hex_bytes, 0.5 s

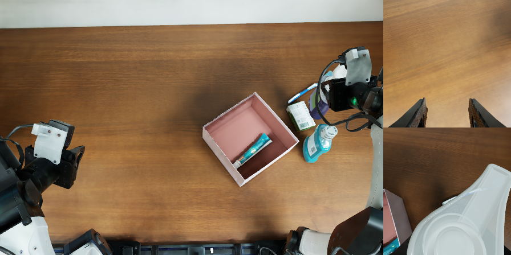R 340 690 388, -16 74 66, 98 2 22, 43. L -268 670 222, 23 68 70, 95 0 -31, 35. Camera 920, -1 93 37, 100 1 0

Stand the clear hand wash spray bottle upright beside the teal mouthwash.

6209EE71A91E821736B26800800800800800800A3C
